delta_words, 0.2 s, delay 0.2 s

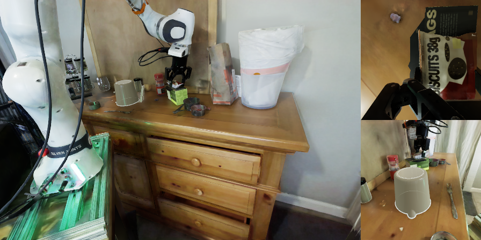R -42 273 921, -20 97 13, 89 12 45, 67. Camera 366, -4 46 88, 100 8 0

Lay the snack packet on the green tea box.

R right 1 up 1 near 1 tipaway 0 open 1
